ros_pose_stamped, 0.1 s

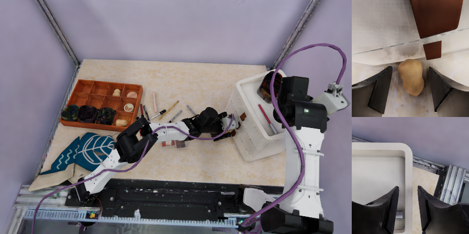R 214 -443 309, 25 -78 -58, -95 -31 1, 32. L 331 -267 26, 24 -86 -44, -96 -16 -21, 61. Camera -107 -40 894, 50 1 -87, 4 -100 1
right_pose: {position: {x: 0.2136, y: -0.4431, z: 0.3091}, orientation: {x: 0.720, y: -0.519, z: 0.372, w: 0.272}}
right_gripper: {position: 0.0320}
left_pose: {position: {x: 0.3309, y: -0.2668, z: 0.0257}, orientation: {x: 0.609, y: -0.591, z: 0.457, w: 0.267}}
left_gripper: {position: 0.0610}

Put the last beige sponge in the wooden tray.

right_pose: {position: {x: 0.2135, y: -0.4432, z: 0.3093}, orientation: {x: 0.720, y: -0.519, z: 0.372, w: 0.272}}
right_gripper: {position: 0.0319}
left_pose: {position: {x: 0.3312, y: -0.2696, z: 0.0285}, orientation: {x: 0.611, y: -0.586, z: 0.460, w: 0.268}}
left_gripper: {position: 0.0611}
